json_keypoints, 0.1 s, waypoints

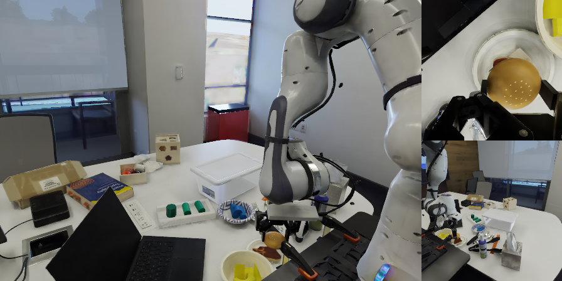R 315 -12 79, -1 1 -100, 62 79 0, 72. Camera -87 588 664, 73 -59 -34, -61 -79 3
{"arm": {"points": [316.0, -13.3, 199.1, 286.9, -48.0, 78.9, 343.6, 24.0, 79.3]}}

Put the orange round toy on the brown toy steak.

{"arm": {"points": [325.1, -11.4, 184.4, 308.4, -29.9, 64.2, 342.1, 9.9, 64.7]}}
